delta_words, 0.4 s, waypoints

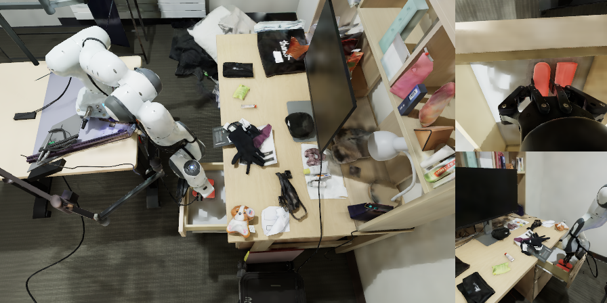R -109 1464 483, 6 100 1, 2 -1 100, 40. Camera 1275, 1 90 44, 100 -1 0

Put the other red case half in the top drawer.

R right 15 down 5 near 10 tipnear 1 tipright 2 open 18
